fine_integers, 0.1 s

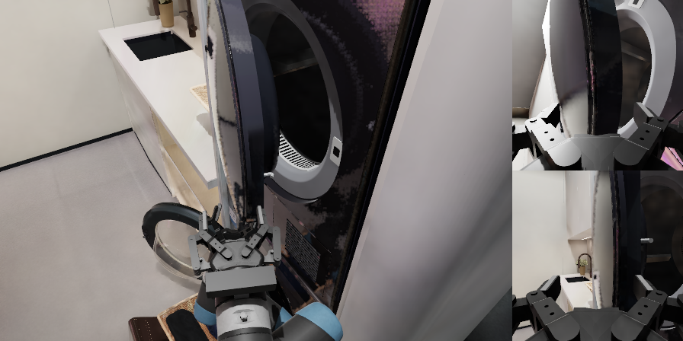R 201 248 1281, 78 59 19, 60 -80 -2, 85. L 344 333 1102, 55 -2 84, 50 -80 -35, 85. Camera -127 11 1735, 65 37 -66, 49 -87 -1
20070,24760,128073,-16463,-5351,-19875,8497,34400,33316,110171,-7073,2703,-24089,8497

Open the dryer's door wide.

18896,23548,127608,-16385,-5519,-19874,8497,35525,33536,111392,-7343,2532,-24101,8497
